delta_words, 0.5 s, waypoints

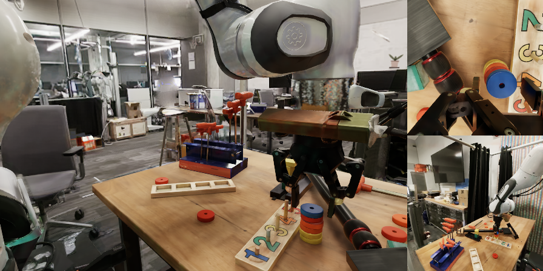R 182 215 396, 1 100 0, -79 1 61, 50. Camera 277, 0 21 98, 100 2 0

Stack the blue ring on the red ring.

R left 4 up 53 near 2 tipaway 0 close 1
